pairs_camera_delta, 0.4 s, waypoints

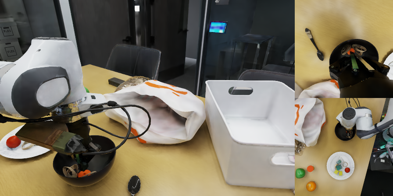R -179 189 527, 3 89 45, -92 -15 36, 0. Camera 447, -3 -89 -45

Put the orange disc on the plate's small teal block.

position x=+2 y=+21 z=+12 rotation rx=+0.1 ry=+0.2 rz=+0.2
